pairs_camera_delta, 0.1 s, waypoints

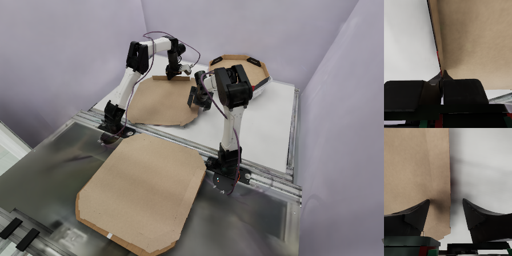R 30 -120 1056, -13 14 98, 96 25 9, 76. L -145 -327 1217, 3 62 78, -13 78 -62, 1. Camera 735, 0 -67 -74

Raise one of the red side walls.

R: position x=-35 y=-10 z=+5 rotation rx=+1.7 ry=+0.0 rz=+0.3 grip=-1 | L: position x=+0 y=+0 z=+0 rotation rx=+0.1 ry=-0.1 rz=-0.3 grip=-1
